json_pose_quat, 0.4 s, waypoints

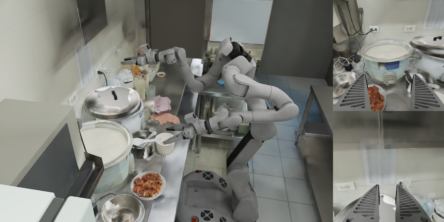R 689 -212 555, 96 -16 -25, -16 -99 -1, 45. L 330 267 333, 92 2 -39, 1 -100 -3, 119. Camera 134 1563 1402, 12 -82 -56, -99 -15 0
{"right": {"position": [0.689, -0.212, 0.555], "rotation": [0.045, 0.787, -0.070, 0.611], "gripper": 0.045}, "left": {"position": [0.330, 0.267, 0.333], "rotation": [0.016, -0.835, 0.002, -0.550], "gripper": 0.119}}

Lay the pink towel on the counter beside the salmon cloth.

{"right": {"position": [0.584, -0.314, 0.483], "rotation": [0.056, 0.797, -0.078, 0.596], "gripper": 0.054}}
